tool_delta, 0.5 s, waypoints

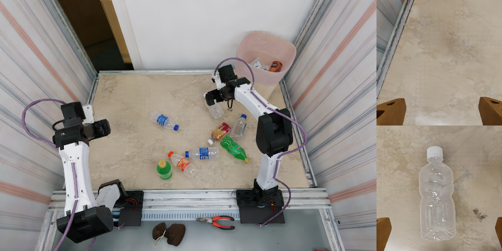R 146 822 628, -15 87 46, 93 -3 36, 92. L -379 725 394, -17 83 53, 95 0 30, 63. Camera 962, -1 87 49, 100 1 0

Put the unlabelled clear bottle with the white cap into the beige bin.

R487494522504496497501 L500500500500500500501
